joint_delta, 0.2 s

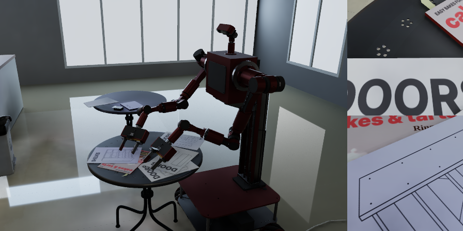R joints 142 -109 -89 -39 13 49 -35, 684 40 56, 58 49 -65, 64 -77 -1, 85. L joints -93 -114 118 -99 48 68 -33, 603 244 56, 76 13 -63, 17 -99 0, 87. Camera 988 1677 873, -32 -88 -34, -94 34 0

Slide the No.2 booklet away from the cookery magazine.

R497500499500497498502499 L511509492521504471483501
